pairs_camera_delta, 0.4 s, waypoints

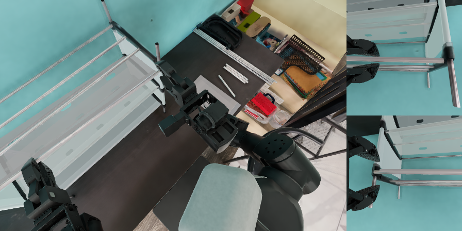R -48 -153 607, -60 -63 49, -16 -51 -85, 62. L -393 133 501, -64 -59 49, -17 -52 -84, 15. Camera 996, 0 -34 -94

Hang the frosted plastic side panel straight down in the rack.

R: position x=-7 y=+8 z=+6 rotation rx=-0.5 ry=-0.1 rz=+0.1 grip=-1 | L: position x=+0 y=+0 z=+0 rotation rx=+0.1 ry=+0.0 rz=-0.1 grip=-15
